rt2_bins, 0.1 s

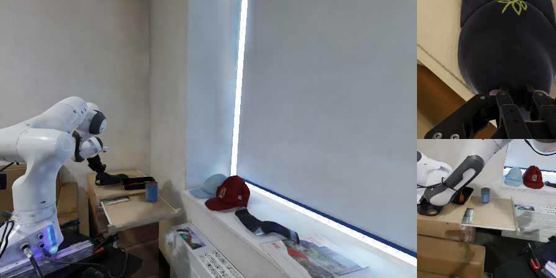R 654 522 83, 47 8 -88, 15 -99 -1, 17. Camera -386 -816 546, 89 44 -13, 45 -89 3

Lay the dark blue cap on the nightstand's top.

0 128 128 126 128 128 128 255
